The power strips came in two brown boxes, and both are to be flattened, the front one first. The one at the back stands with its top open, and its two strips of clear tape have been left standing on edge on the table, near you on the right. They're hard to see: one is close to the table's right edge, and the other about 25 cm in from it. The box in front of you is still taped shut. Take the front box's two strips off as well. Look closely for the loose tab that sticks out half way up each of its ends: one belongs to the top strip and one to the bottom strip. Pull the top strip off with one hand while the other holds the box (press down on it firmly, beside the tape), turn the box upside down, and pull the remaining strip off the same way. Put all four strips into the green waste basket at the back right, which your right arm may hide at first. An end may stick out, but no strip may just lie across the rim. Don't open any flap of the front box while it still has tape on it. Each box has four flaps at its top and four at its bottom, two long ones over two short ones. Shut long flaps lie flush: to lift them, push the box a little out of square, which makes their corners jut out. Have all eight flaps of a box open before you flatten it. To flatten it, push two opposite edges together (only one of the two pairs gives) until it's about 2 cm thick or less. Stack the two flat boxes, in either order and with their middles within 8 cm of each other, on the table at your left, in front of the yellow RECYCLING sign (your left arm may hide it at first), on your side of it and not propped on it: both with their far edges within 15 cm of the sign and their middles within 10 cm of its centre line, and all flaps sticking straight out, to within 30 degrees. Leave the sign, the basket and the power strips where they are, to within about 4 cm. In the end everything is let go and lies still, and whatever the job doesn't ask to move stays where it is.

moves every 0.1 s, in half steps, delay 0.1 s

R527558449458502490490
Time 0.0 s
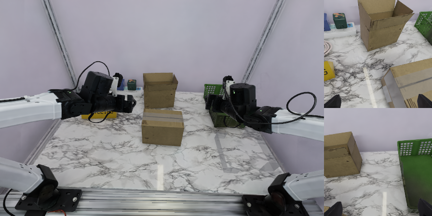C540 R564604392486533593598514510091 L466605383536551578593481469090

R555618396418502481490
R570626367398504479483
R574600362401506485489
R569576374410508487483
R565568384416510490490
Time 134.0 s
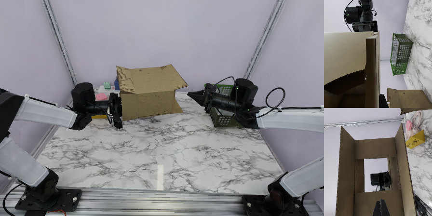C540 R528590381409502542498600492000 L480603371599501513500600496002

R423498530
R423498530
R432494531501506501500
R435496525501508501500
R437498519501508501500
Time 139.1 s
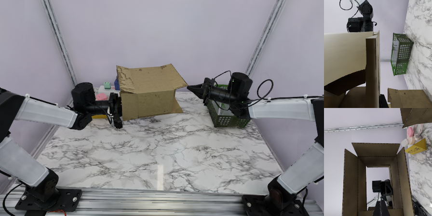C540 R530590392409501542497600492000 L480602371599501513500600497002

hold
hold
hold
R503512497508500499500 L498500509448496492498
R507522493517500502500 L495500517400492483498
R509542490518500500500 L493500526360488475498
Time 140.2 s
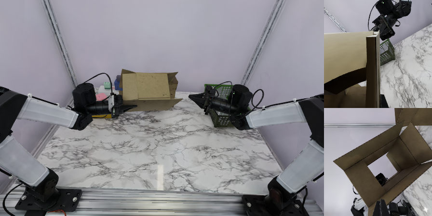C540 R533602388409498542499600501000 L480604376597501523520539410002

R510576498508502494500 L487486545328480450498
R511584499501504493500 L486490543327480448498
R500564500500502494500 L486492543328480444498
R487542499 L486490543331480441498
R476516500 L486490543333480438498
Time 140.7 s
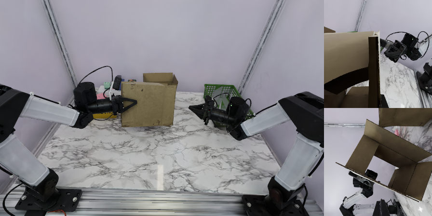C540 R535615387410501543502600501000 L478604382594502533527440425002

R473506500 L486490543336480435498
R464510495 L487488539362482442498
R463512497500500497500 L488486535386484450498
R473514503 L489484528428488466498
R484514510 L491482522460492478498
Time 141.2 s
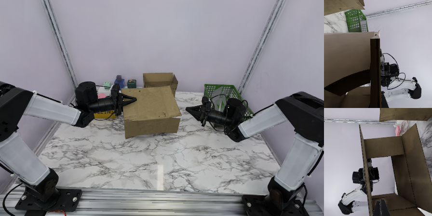C540 R530614384408500540501600503000 L477605387592504540506400497002

R490512515499506499500 L491484516481494488498
R491512516499506499500 L494486513493496493498
R491510513 L492486512
R492508512 L492486512
R493498507 L494486510
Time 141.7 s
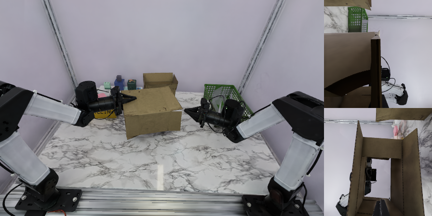C540 R530617385409502542503600501000 L477605388591504541501400506002

R495494506 L498490506
R497496503 L500496500
L501498499
hold
hold
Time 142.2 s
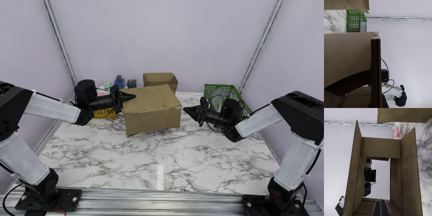C540 R529616386409501543502600503000 L476603389591503542501400506002

R474508512496498502500
R448512526492498503500
R434514532489498504500
R429514536486500504500
R430514537483502504500
R440516535483502504500
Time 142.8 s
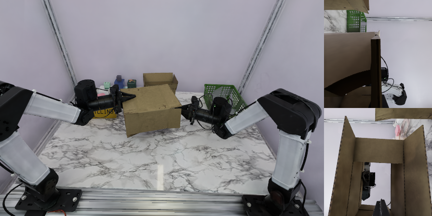C540 R517617391408500540500600501000 L476603389591503542501400506002

R438518528483502501500
R439518518484502500500
R433512515487502499500
R427508513489502501500
R453512511490504499500
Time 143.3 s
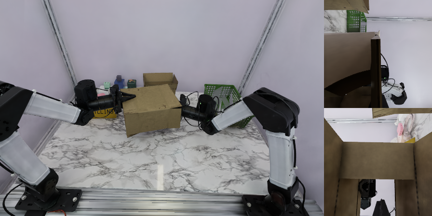C540 R503618394408499539499600499000 L476603389591503542501400506002

R478514510489504498500
R496514526489504498500
R497512546490504499500
R496508555493504499500
R500512554491502498500
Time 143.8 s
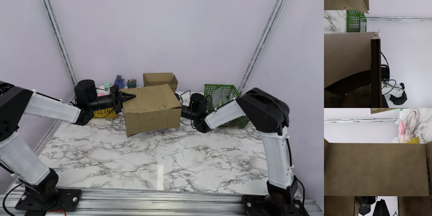C540 R497618398408499540498600498000 L476603389591503542501400505002

R514516544490502496500
R524514537491500498500
R538514536491500498500 L502500494
R546514541491500498500 L501500493
R548512551491500498500 L502500491
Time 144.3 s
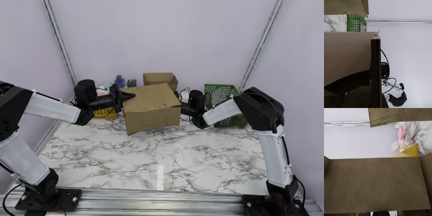C540 R499619404408500540499600498000 L475603391589503545501400504002

R544512555493500499500 L504500493
R531510559493498499500 L504502493
R519512560493496499500 L502500494
R510510541491496498500
R506510521491496498500
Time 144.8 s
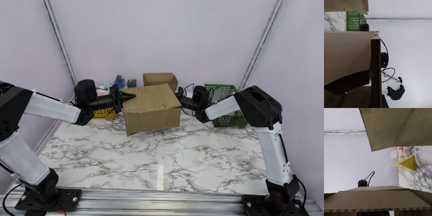C540 R504619416409499542499600498000 L476603390590503543501400504002

R530512487490496499500
R555510465491498498500
R568510453491498498500
R580488443 L496502504
R577450443506496508500 L498502506
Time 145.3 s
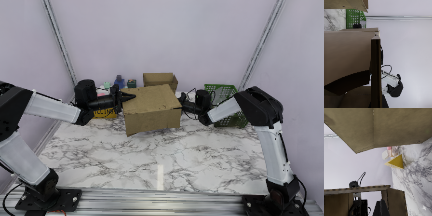C540 R512629412410509543504599489000 L476603389591503541501400505002

R570436442512494511500 L498502506
R551442454510494509500 L498502506
R541454459509492508500 L498500506
R536464462505494507500 L499502504
R540470461503494505500 L497502503
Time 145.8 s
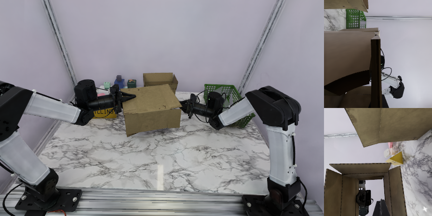C540 R522624406410505544501600492000 L476603389591503541501400505002

R536470462503494505500
R531466468503494505500
R526466470505494507500
R527470473503494505500
R527472473503496505500
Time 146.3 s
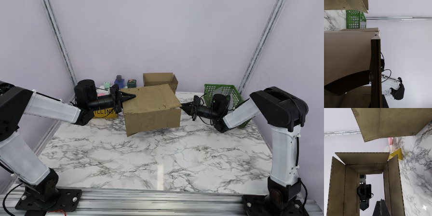C540 R526624402410504543501600493000 L476603389591503542501400505002

R525472472502496504500
R521472473502496504500
R517472478502494504500
R513472482502494504500
R512476484502496504500
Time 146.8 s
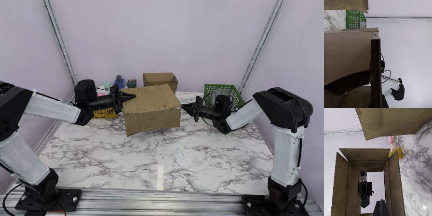C540 R528623400410504543501600493000 L476603389591503542501400505002

R512478484
R512478484
R509478487
R507484493
R501494496
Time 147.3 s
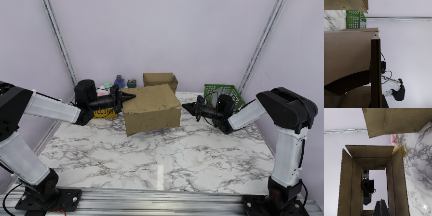C540 R529619399409501542499600495000 L476603389591503542501400505002

R500504497
R500508500
R499508501
R500506503
R499506501
R500506503
R500506503
R500506503
R500506503
R505498473499514499514
R512492447499526499514
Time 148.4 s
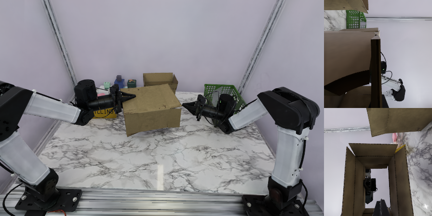C540 R530620398409502541499600494001 L476603389591503542501400505002

R516484439500532500513
R510456434509538502515
R512446441513544503515
R518460452510544501509
R522464450507548501515
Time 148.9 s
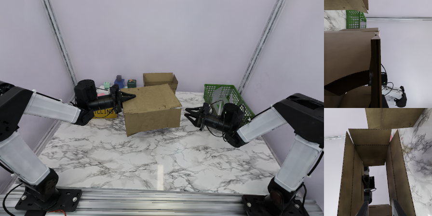C540 R531618381417504556500600492029 L476603389591503542501400505002

R527468452506552500514
R530484454503550497509
R524486449501552496513
R521490452500558494513
R519502466498550493509
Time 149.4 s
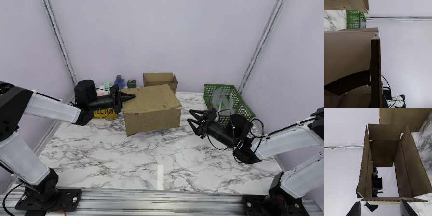C540 R531610368431500572496600497054 L476603389591503542501400505002

R503506473498548493509
R489512485497548492508
R461514487498544490511
R431506484499536492506
R428498497501534496500
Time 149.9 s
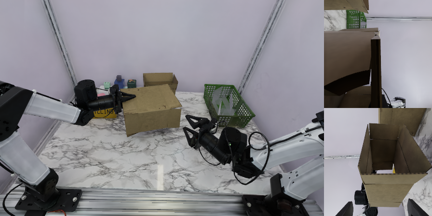C540 R523611359444501583498600497068 L476603389591503542501400505002

R452498503501530496500
R452500497501526496506
R444502494500526494506
R424504486500524494500
R437508487499518492500
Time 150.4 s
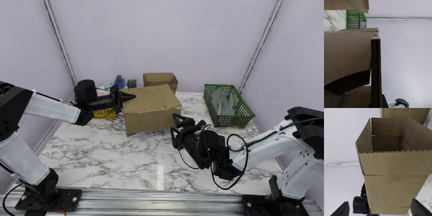C540 R510609358455500589496600498074 L476603389591503542501400505002

R443512495499518492500
R445514502498520490500
R448512513499518492500
R457516515499512489500
R475520537499508489500
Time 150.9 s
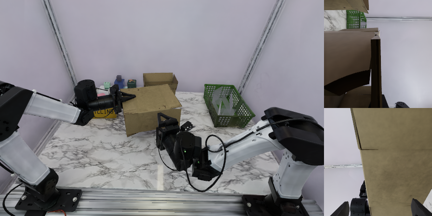C540 R499608358461499592495600499074 L476603389591503542501400505002

R478518558499506489500
R476518569499504492500
R475518574498502490500
R468520563499498489500
R464520562499496489500 L504500496
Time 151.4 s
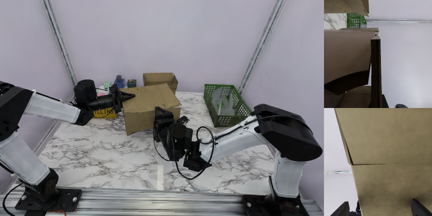C540 R497609369466499594495600499074 L474603391589503545501400505002

R469516544498496490494 L509500490500506500498
R476510527498496490494 L513500485500508500498
R484504510498496490485 L513500485500508500498
R486496504499496492489 L512500487499508501498
R486490504500496494483 L511502488499508501498
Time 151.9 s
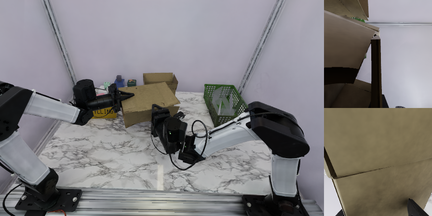C540 R495610374466501594498600498059 L474603392589503546501400504002

R488484505500496494489 L509502490499508501498
R488480505500496494482 L509500490500506500498
R489478504500496494488 L508496491500506500498
R489478504500496494482 L508496491500506500498
R489480504501496493489 L507496493
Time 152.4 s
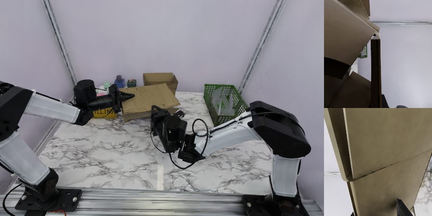C540 R494608375466501594497600498035 L475604391589504545502400505002

R489478504501496493482 L507494493
R490478502499496492488 L505492494
R490476505499496492475 L504492496
R490478505499496492482 L503490497
R490484505499498492489 L503490497
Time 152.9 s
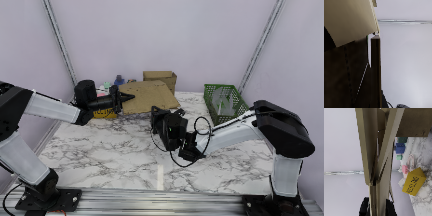C540 R494605375465500594496600498006 L475604391590504544502400505002

R489490504499498492495 L503494497
R489490504499498492495 L503494497500502497514
R490490505499498492495 L503494497500502497508
R490490505501498493495 L501494499500502497507
R490486505 L495496509
